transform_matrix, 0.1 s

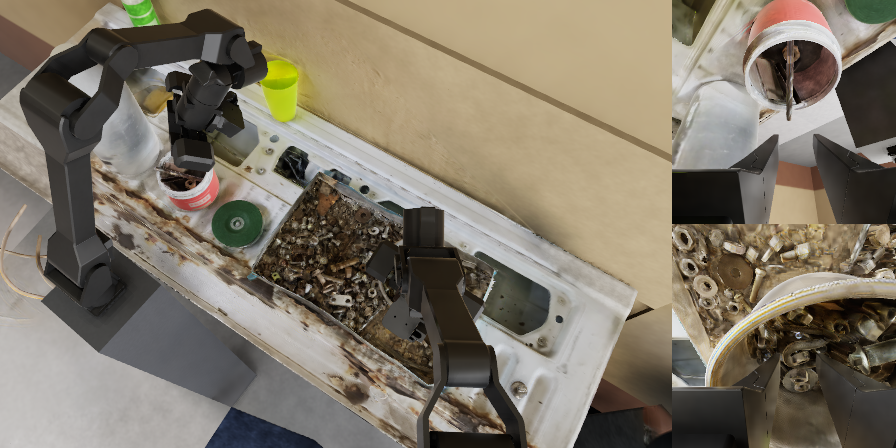R 335 -115 82, 30 1 -95, -3 100 0, 27. L 264 375 157, -45 34 -82, -64 -76 4, 25. Camera 42 -146 914, 33 24 -91, 60 -80 0
right matrix: -0.952 -0.029 0.305 0.335 -0.029 1.000 0.006 -0.115 -0.305 -0.003 -0.952 0.082; gripper: 0.027
left matrix: 0.617 -0.643 -0.454 0.264 -0.545 -0.765 0.343 0.375 -0.568 0.036 -0.822 0.157; gripper: 0.025

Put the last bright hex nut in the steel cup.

right matrix: -0.952 -0.029 0.306 0.336 -0.029 1.000 0.006 -0.114 -0.306 -0.003 -0.952 0.084; gripper: 0.024
left matrix: 0.615 -0.644 -0.455 0.264 -0.545 -0.764 0.344 0.375 -0.569 0.037 -0.822 0.156; gripper: 0.026
